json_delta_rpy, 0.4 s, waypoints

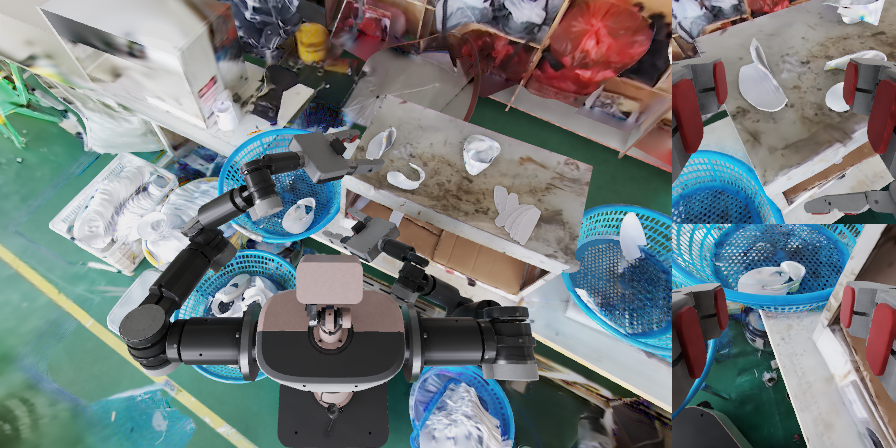R 472 -20 -161, 59 51 -63, 68 -73 5, 106. L 579 -103 122, 54 -68 -50, -82 -55 -13, 106. Camera -165 -9 1028, 47 0 -88, 0 -100 0

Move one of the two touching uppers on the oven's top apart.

{"right": {"position": {"x": 0.1, "y": -0.1, "z": 0.1}}, "left": {"position": {"x": 46.9, "y": 162.8, "z": -26.7}, "rotation": {"roll": 3.5, "pitch": 0.3, "yaw": 10.4}}}
